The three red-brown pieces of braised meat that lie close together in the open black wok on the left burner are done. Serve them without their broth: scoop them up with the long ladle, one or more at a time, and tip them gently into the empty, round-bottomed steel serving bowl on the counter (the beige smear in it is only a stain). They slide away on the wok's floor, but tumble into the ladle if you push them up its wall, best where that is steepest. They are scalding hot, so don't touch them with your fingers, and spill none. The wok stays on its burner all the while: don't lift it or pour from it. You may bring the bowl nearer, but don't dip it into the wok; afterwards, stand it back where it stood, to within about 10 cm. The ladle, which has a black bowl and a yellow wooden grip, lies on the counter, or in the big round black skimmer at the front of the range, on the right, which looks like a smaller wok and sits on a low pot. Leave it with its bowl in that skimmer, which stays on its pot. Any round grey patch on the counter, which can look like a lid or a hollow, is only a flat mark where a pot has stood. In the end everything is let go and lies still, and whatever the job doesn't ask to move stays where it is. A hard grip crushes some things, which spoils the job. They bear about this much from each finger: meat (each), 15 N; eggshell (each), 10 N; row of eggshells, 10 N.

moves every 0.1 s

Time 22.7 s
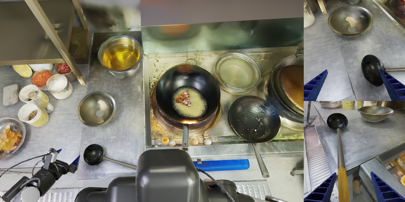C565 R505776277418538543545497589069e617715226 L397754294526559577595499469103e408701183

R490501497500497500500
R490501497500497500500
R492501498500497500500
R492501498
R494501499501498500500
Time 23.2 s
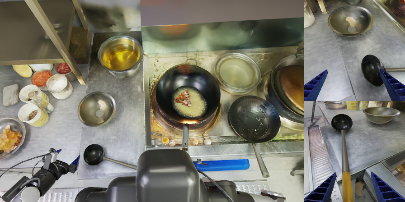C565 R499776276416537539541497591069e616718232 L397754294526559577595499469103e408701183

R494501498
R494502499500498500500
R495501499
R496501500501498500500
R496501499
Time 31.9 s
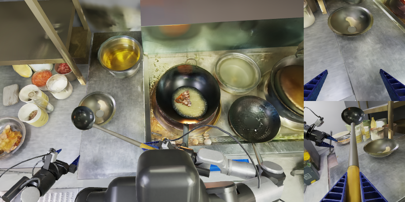C565 R488739299405510529531524592025e617712257 L397754294526559577595499469103e408701183

R506467519496500510490e503500493
R509467518496499510490e503500491
R513467518496499509490e503501489
R516467517495499508490e504500488
R519469515495498507490e504499488
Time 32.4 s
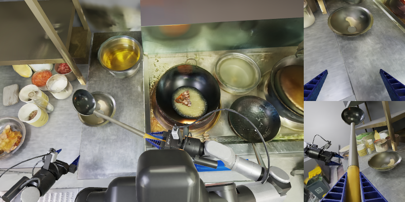C565 R494721306403495526522537590025e619712253 L397754294526559577595499469103e408701183

R521472513495497505490e504499488
R525475512494498503490e504498487
R528478511494498501490e505497486
R531483509493498499490e505497486
R533488509492499496490e504496485
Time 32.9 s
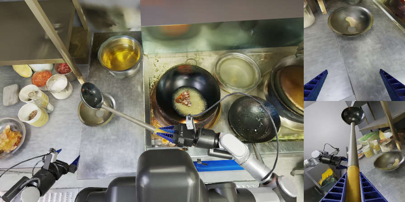C565 R507710309402496520515549586025e621710246 L397754294526559577595499469103e408701183

R535492508491500494490e505495485
R538495507490502493490e505495484
R540499506489503491490e504494483
R542502505489505489490e504494484
R544503505488507489490e504493484
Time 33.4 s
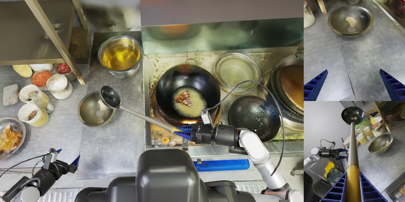C565 R527710309404516521526562574025e623708238 L397754294526559577595499469103e408701183

R545504504487508489490e503493484
R546505504487510488490e503493485
R546504503487512488490e503493485
R545503501487513489490e502493485
R544503500488513490490e502493486
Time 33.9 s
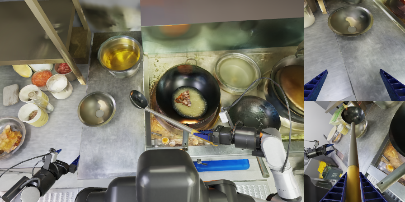C565 R549713307414542530552570549025e624704231 L397754294526559577595499469103e408701183

R543502499489513491490e501493487
R540501498490513492490e501493488
R536500498491513493490e501494489
R532500497492512494490e500495491
R527499497493511495490e500496492
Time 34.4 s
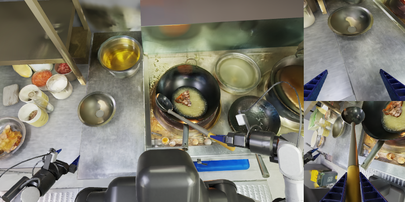C565 R567715304429560537569568523025e624701226 L397754294526559577595499469103e408701183

R522498498495509497490e500496493
R516497499497507498490e500497495
R509498500498504499490e500498497
R504498502e500499499
R501498502
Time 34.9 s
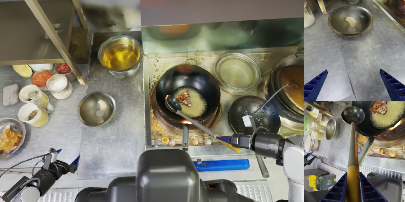C565 R573715302434564539573566515025e624700224 L397754294526559577595499469103e408701183

R500498502
R500498502
R500498502
R500498502
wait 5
R500502501499500499490
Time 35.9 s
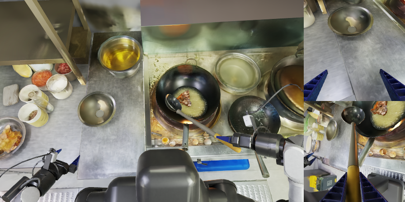C565 R573714303434564539573567514025e624698224 L397754294526559577595499469103e408701183

R500503502498500498490
R501507505496500496490e507473502
R501509508494499494490e509461506
R502513507492499493490
R503512508494499494490
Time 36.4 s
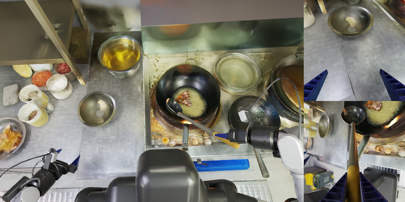C565 R573718306439572532578562509025e627687228 L397754294526559577595499469103e408701183

R504512509495499495490
R506510510497500496490e502473508
R509508510498500497490e501473504
R511509508497501498490
R509509508
